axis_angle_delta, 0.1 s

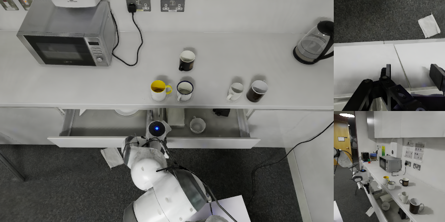R 525 106 -81, 17 8 -98, 22 97 11, 63. Camera 134 113 1073, 44 -10 -89, -21 -98 0

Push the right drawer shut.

position: 9.5 -2.2 -0.6; rotation: 0.05 -0.99 -0.13 12.1
